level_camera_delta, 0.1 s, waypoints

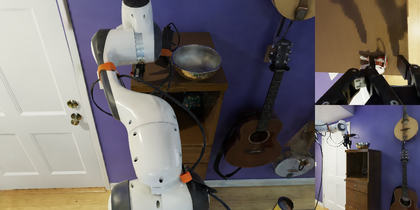R -62 572 790, -2 94 34, -14 34 -93, 40. Camera 1199, 0 68 74, 100 0 0

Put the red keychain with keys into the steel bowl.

R499500501500501500499
